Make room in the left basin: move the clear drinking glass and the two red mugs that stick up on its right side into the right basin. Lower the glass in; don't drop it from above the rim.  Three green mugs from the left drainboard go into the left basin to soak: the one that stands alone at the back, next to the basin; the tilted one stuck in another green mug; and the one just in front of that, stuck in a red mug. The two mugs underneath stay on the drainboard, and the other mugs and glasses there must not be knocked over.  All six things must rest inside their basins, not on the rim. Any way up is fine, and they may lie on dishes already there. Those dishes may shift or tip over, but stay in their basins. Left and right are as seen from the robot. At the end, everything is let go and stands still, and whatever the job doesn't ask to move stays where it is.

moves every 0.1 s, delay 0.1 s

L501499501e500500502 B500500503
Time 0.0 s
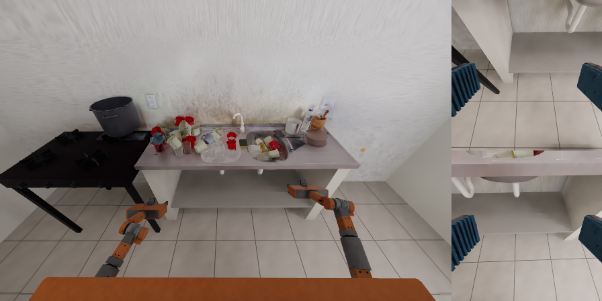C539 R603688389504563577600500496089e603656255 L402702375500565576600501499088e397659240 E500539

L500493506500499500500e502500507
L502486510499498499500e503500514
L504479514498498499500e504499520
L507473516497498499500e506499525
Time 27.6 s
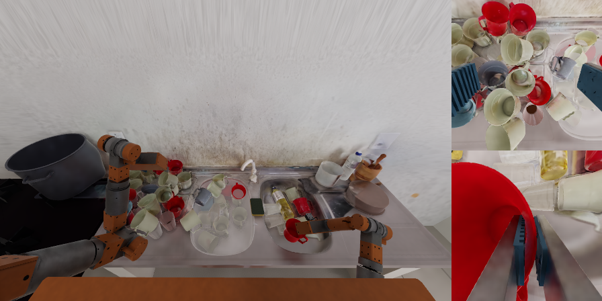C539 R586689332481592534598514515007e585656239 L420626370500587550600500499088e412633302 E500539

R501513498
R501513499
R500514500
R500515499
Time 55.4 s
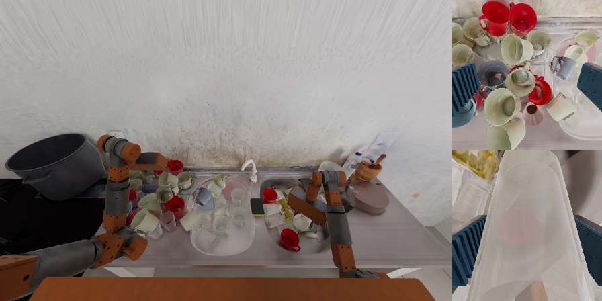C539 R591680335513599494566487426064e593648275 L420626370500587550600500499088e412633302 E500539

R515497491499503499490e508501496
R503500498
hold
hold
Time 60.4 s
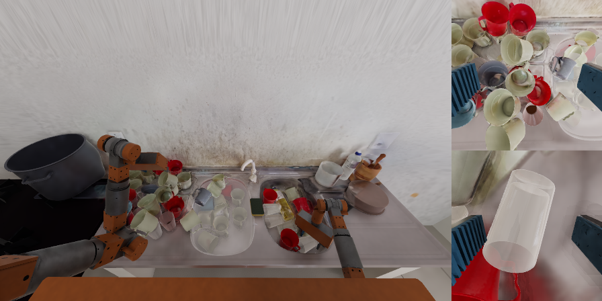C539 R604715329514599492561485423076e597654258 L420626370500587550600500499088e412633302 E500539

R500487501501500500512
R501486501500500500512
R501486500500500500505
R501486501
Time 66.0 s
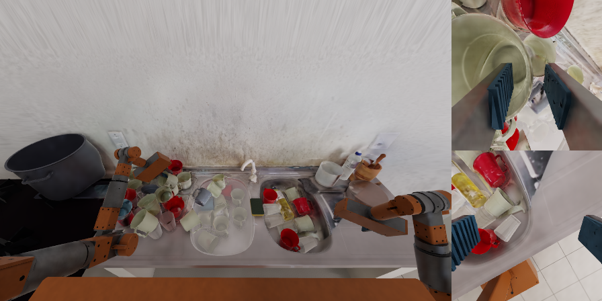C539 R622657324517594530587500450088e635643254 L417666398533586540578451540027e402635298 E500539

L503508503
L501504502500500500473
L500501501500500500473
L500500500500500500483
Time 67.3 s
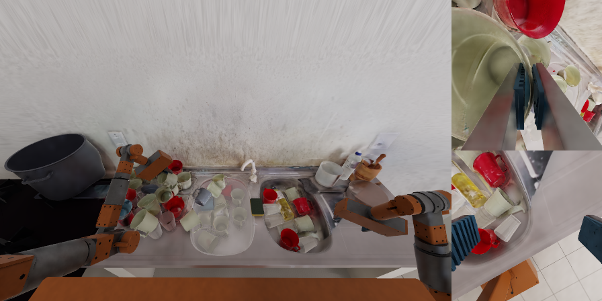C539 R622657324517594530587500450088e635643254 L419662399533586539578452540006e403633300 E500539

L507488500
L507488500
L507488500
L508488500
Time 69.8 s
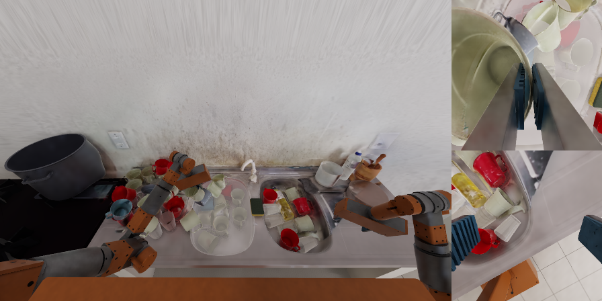C539 R622657324517594530587500450088e635643254 L467672375517596522595478521006e423636296 E500539

L561527447500515510495e526509480
L559522446502515509495e525508479
L555517447503514507495e524507480
L550512451503512505495e522505482
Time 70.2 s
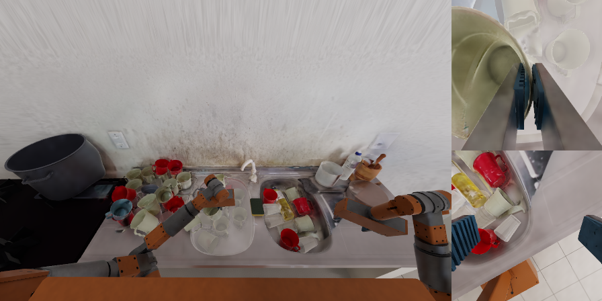C539 R622657324517594530587500450088e635643254 L493682352507598521600493499006e434639288 E500539

L542508457503511504495e520503484
L534504465503509504495e516502487
L525502474503506502495e512501491
L514501485502504501495e506501494
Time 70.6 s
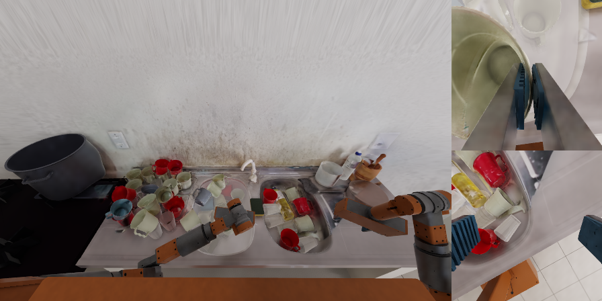C539 R622657324517594530587500450088e635643254 L509685336504597525599500484006e441640282 E500539

L504501494e503500498
hold
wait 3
L503505498
L506510496
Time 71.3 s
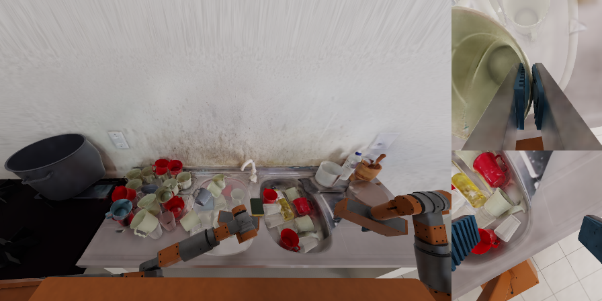C539 R622657324517594530587500450088e635643254 L512686333504597526598500482006e443641280 E500539

L507511495e513504480
L507511494e516505476
L509512491
L508511494
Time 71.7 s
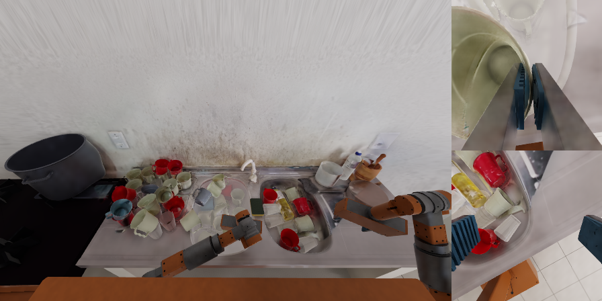C539 R622657324517594530587500450088e635643254 L514690331504597526598501482006e447642274 E500539

L505512496
L503513497e509503483
L502514498e510503481
L504515495
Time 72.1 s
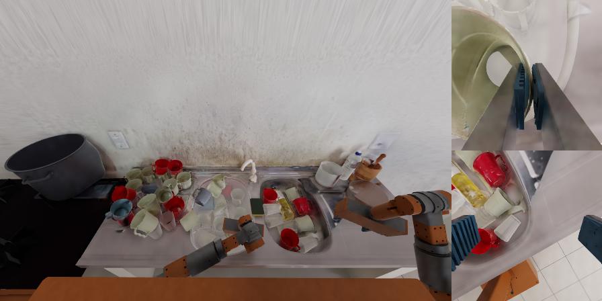C539 R622657324517594530587500450088e635643254 L516695330504596526598501482006e449643270 E500539

L503514496
L501514498
L500514499e504502491
L500514500e505501489
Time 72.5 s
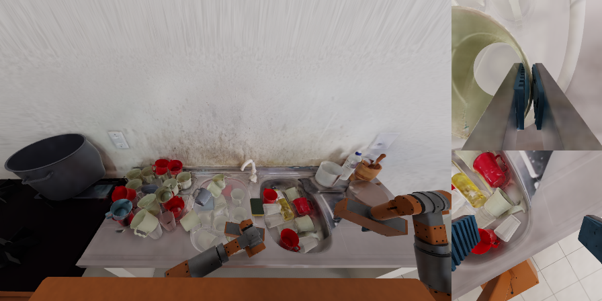C539 R622657324517594530587500450088e635643254 L517701329504596526598501482006e450643267 E500539

L500515498
L500514500
L500514500
L499514500
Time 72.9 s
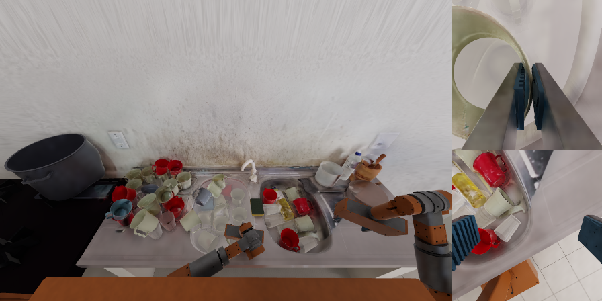C539 R622657324517594530587500450088e635643254 L518707329505597526598500482006e451644265 E500539

L499514499
L500514500e503501494
L500511500e504500494
L500507498
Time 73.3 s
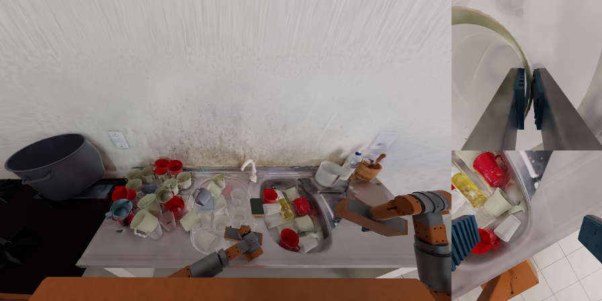C539 R622657324517594530587500450088e635643254 L517713329504597526598501482006e451644264 E500539

L500503499499500500516
L500501500500500500516
L500500500500500500510
hold
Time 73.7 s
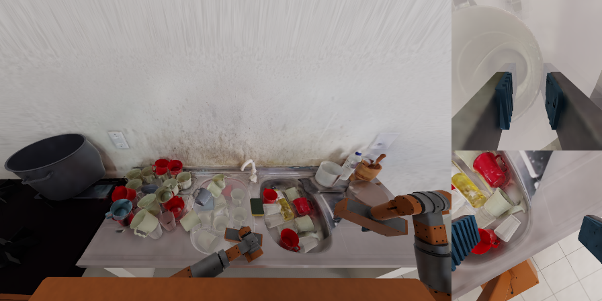C539 R622657324517594530587500450088e635643254 L517714329504597525598500482021e451644263 E500539

hold
hold
L500495498
L499489497
L500486497
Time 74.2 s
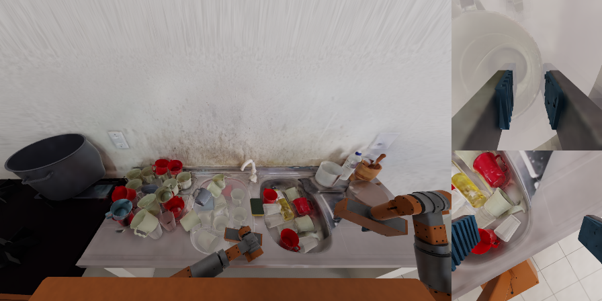C539 R622657324517594530587500450088e635643254 L517713328504597525598501482021e451644263 E500539

L500486497
L500486498
L500487498
L500487498
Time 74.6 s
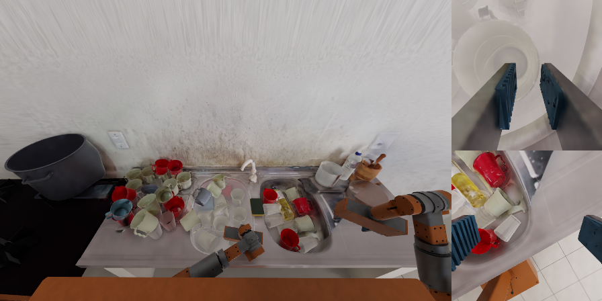C539 R622657324517594530587500450088e635643254 L517707327504597525598501482021e452644262 E500539

L500487499500500500505
L501486501500500499505
L500486501
L499487501e505498497
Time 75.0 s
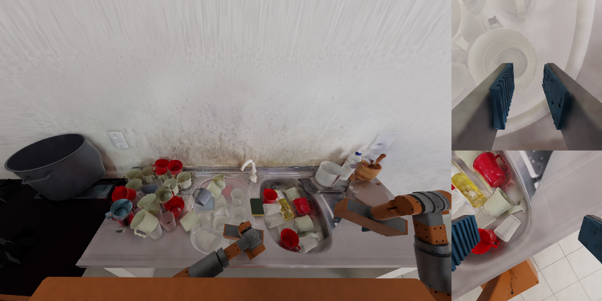C539 R622657324517594530587500450088e635643254 L516701327504597525598500482025e452644262 E500539

L500486501e506498498
L501486500
L500486501
L500486501
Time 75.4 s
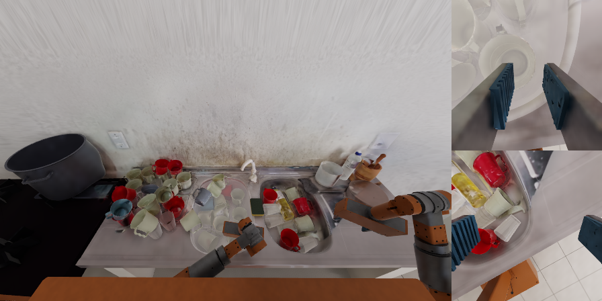C539 R622657324517594530587500450088e635643254 L516695327504597525598500482025e454643261 E500539

L500486502
L500486502
L500489501
L501489501
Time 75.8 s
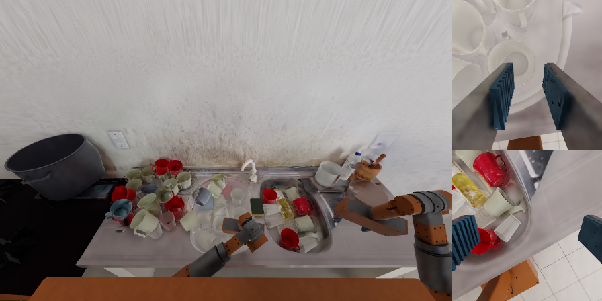C539 R622657324517594530587500450088e635643254 L516690328504597525598500483025e455642262 E500539

L500487501
L500486502
L500486502
L500489502e499498509
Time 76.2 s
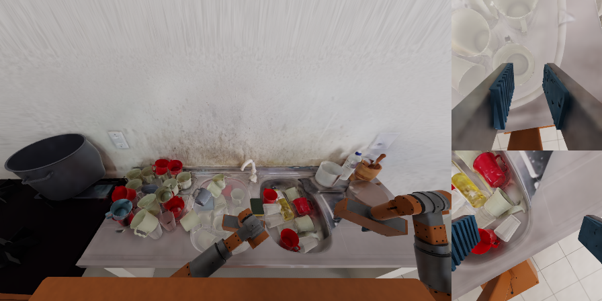C539 R622657324517594530587500450088e635643254 L516684328504597525598500483025e456641263 E500539

L501494501e498499507
L500498501
L500500500
hold
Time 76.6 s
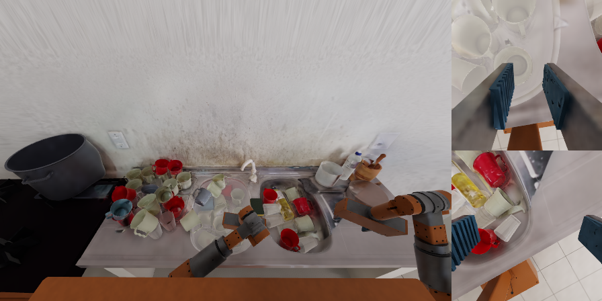C539 R622657324517594530587500450088e635643254 L517682329505597525598500482025e456641266 E500539

L490502507500499502500e496501504
L462506524498495505500e487502515
L426506544496490508500e474502528
L398500560496485509500e464500540
L381488567496482508500e457495547
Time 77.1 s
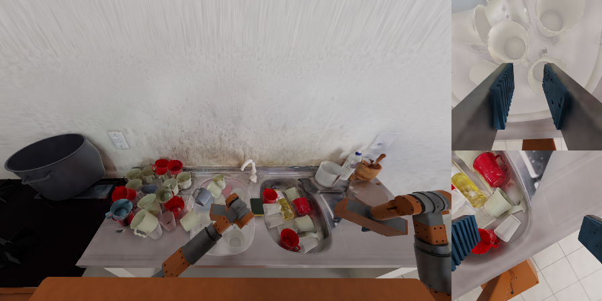C539 R622657324517594530587500450088e635643254 L494684341494598521599508492025e449640274 E500539

L374474565497480506500e454489550
L379463556498480504500e454484548
L396459543499482501500e459481542
L420462531500485499500e468482532
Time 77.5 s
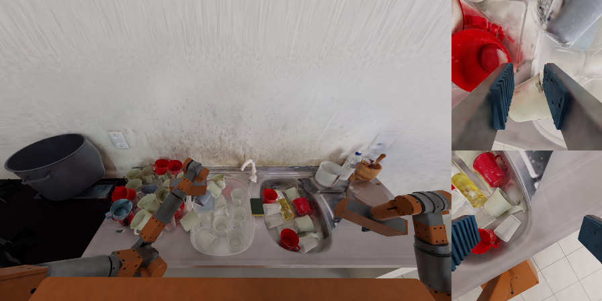C539 R622657324517594530587500450088e635643254 L444673366482598512597516519025e431637292 E500539

L453475517501491499500e481488519
L482490507501497499500e493495507
L497498501
hold
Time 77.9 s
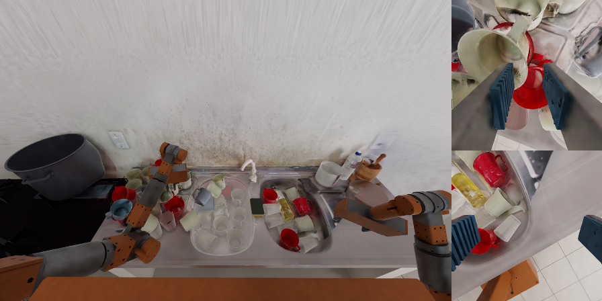C539 R622657324517594530587500450088e635643254 L427664372482598510594514530025e423632300 E500539

hold
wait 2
L499506501
L498512501
L497514500
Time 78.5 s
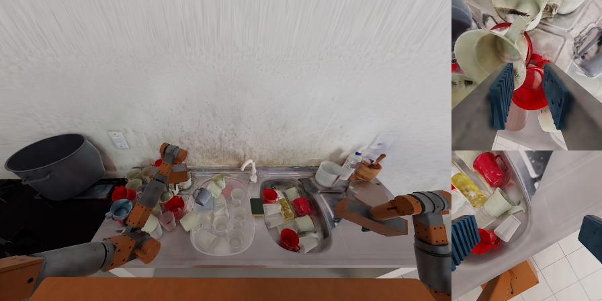C539 R622657324517594530587500450088e635643254 L427666373482598511594514530025e423633300 E500539

L497512500500500501500
L497512500
L498514501
L497514501
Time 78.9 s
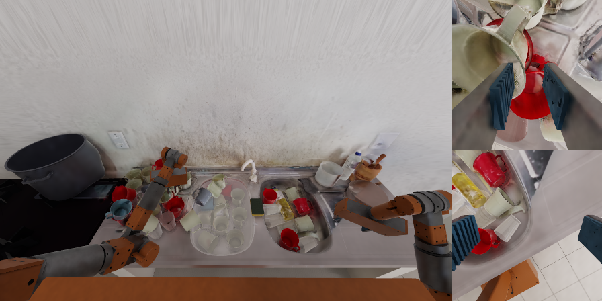C539 R622657324517594530587500450088e635643254 L426670373482598511594514530025e423634298 E500539

L497514501
L497514501
L498512500
L498508500
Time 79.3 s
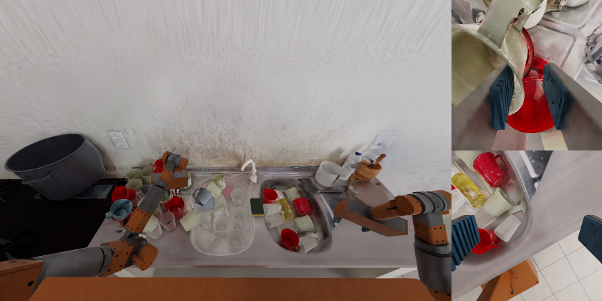C539 R622657324517594530587500450088e635643254 L425677374482598511594515530025e421636297 E500539

L499504500500500501474
L499502500500500501474
L500501500500500500484
L500500500500500500494
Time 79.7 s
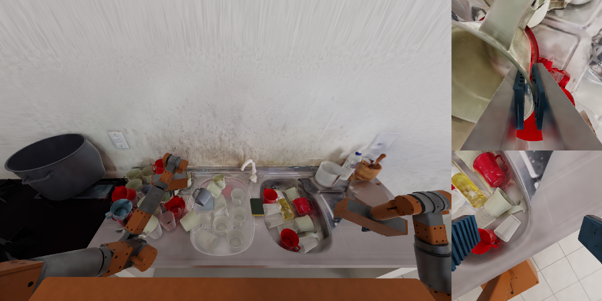C539 R622657324517594530587500450088e635643254 L424678374481598511594515530006e421636296 E500539

L500500500500500500494
L500500500500500500495
L502498501498500505495
L504496502497500510495
L506495503496500512495
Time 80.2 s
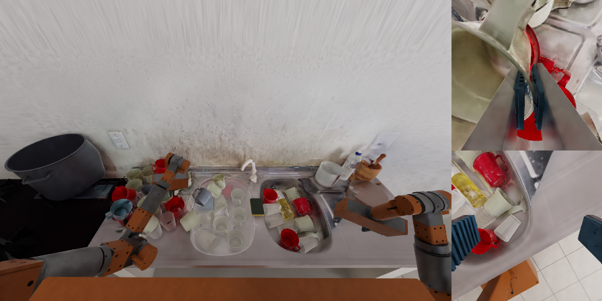C539 R622657324517594530587500450088e635643254 L424678374476597509593521530006e422635298 E500539

L506495504495500512495
L507492503496500511495
L507490502498500510495
L507488502499501506495
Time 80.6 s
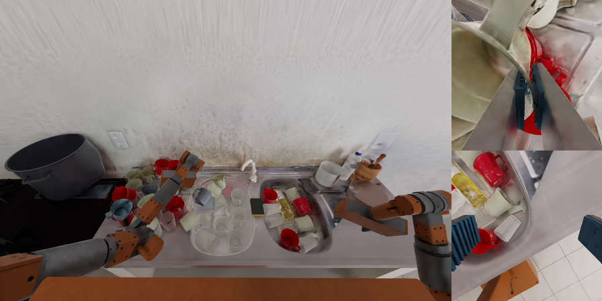C539 R622657324517594530587500450088e635643254 L427676375459591503588538528006e427629303 E500539

L507487500499501503495
L506487500
L505492501499500501495
L506492500
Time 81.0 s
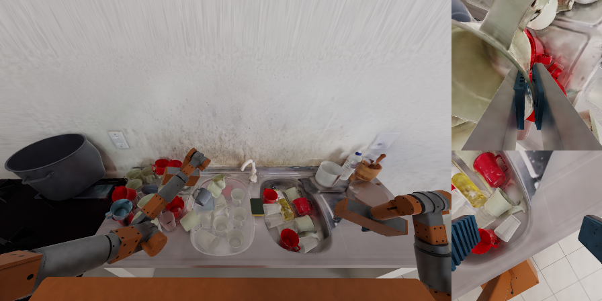C539 R622657324517594530587500450088e635643254 L429671375455589502586543527006e431626305 E500539

L508490499500500499495
L510490499
L510489499501500499495
L510489500
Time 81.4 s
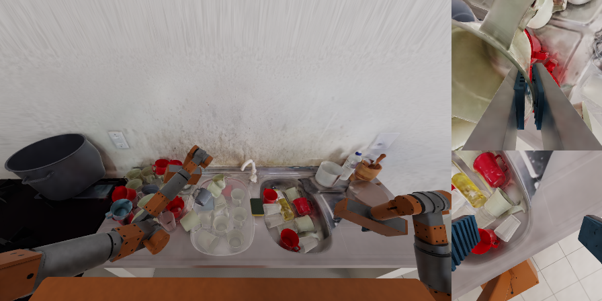C539 R622657324517594530587500450088e635643254 L432667374455590501586543527006e433624306 E500539

L510490500501500499495
L510489499
L509490499501500499495
L506495500
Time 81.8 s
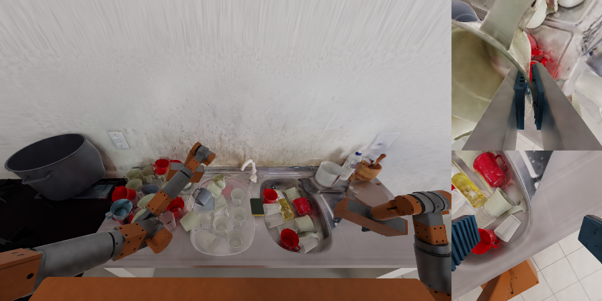C539 R622657324517594530587500450088e635643254 L436663374457590502587541528006e435623307 E500539

L502499500
hold
hold
L506501500500501498495e499501500
L524506500501505494495e500502499
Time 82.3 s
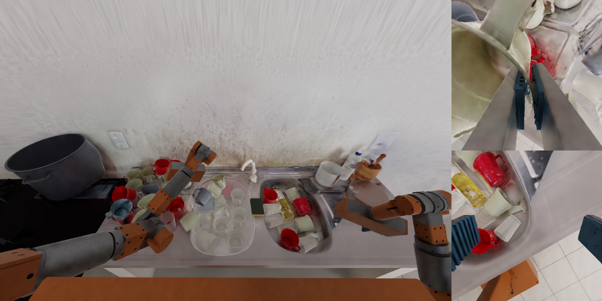C539 R622657324517594530587500450088e635643254 L438662373458591503587540528006e436623306 E500539

L546513496501509490495e500504497
L565518488500512486495e501505496
L575518478498514485495e502505495
L581519465495515484495e502505495
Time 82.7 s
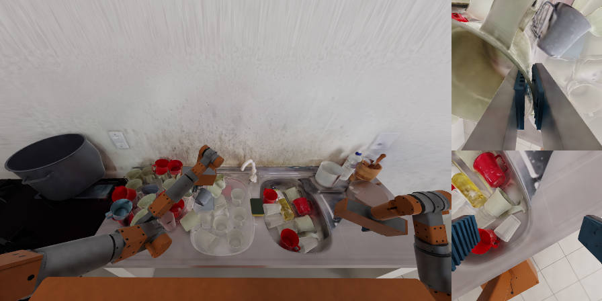C539 R622657324517594530587500450088e635643254 L461668370475596508596524514006e436624305 E500539

L577517455493514484495e501505495
L566514451492512487495e501505495
L549510457493509491495e502504496
L528506472496506494495e501503497
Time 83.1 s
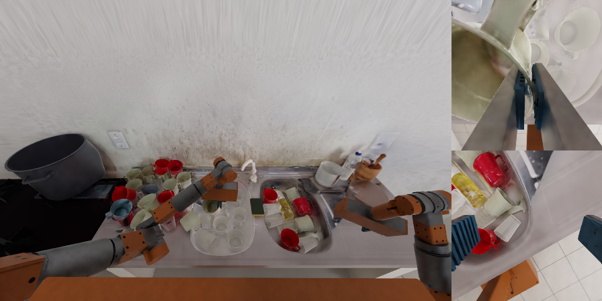C539 R622657324517594530587500450088e635643254 L491674351497600500600503494006e437626304 E500539

L510502489498502498495e499502498
L501501498
hold
hold
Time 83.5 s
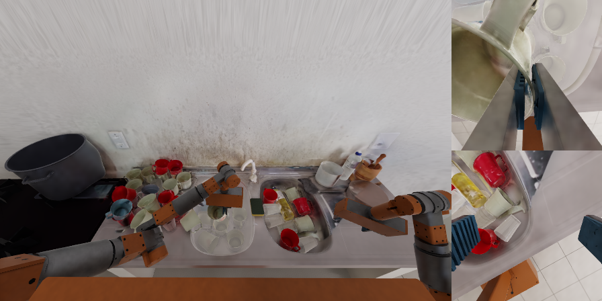C539 R622657324517594530587500450088e635643254 L496676346500600497600499490006e437626303 E500539

hold
L500506500
L500512500
L500514500
L499514500
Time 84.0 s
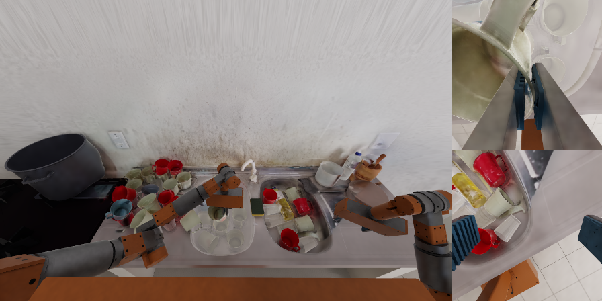C539 R622657324517594530587500450088e635643254 L497678346501600497600499491006e437627302 E500539

L499514499500501500495
L500514499e502507491
L500514500e503507491
L501514499
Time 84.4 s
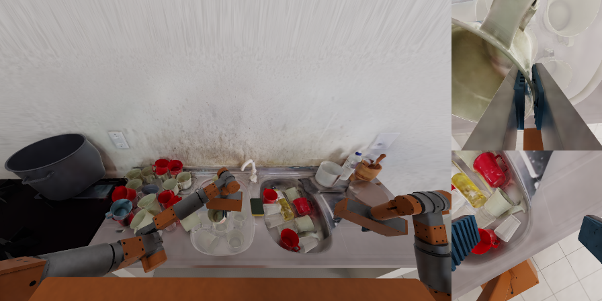C539 R622657324517594530587500450088e635643254 L496685346500600498599499490006e437629300 E500539

L499514499
L499515499
L500515500
L500514500
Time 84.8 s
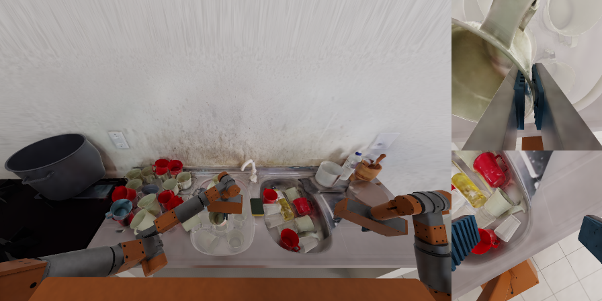C539 R622657324517594530587500450088e635643254 L497690346501600497600499490006e437630299 E500539

L499514500
L499514499e502506492
L499514499e503506492
L501514499
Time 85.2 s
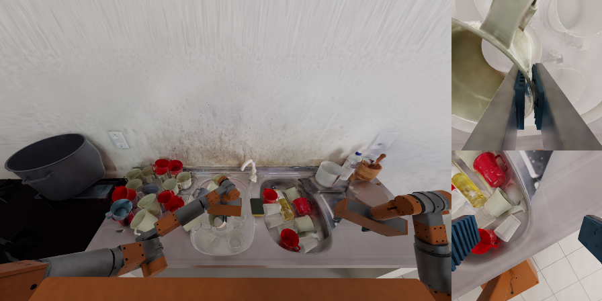C539 R622657324517594530587500450088e635643254 L496696347500600498599499490006e437632297 E500539

L500513500
L500510500
L500508499
L500504499500500500516
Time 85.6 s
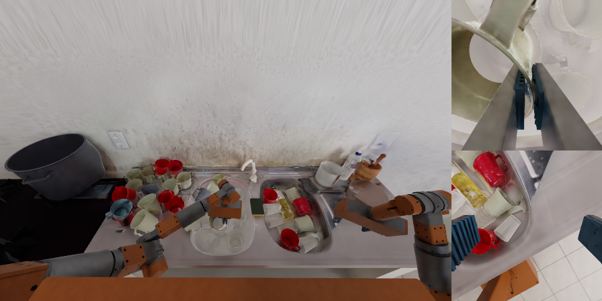C539 R622657324517594530587500450088e635643254 L496701347501600497600499490006e438632296 E500539

L499501500500500500516
L499500500500500500510
hold
hold
